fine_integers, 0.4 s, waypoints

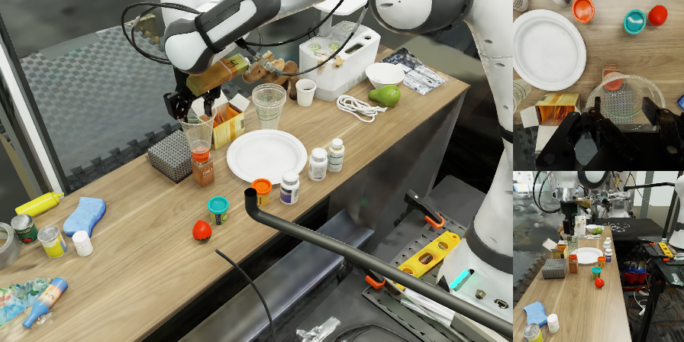R 654 186 212, 2 -1 -100, 1 100 -1, 57. Camera -88 680 912, 52 -48 -70, -68 -73 0
65406,18642,21230,233,31251,-134,5732

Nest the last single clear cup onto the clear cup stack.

65681,11134,23038,0,31371,-22,5748
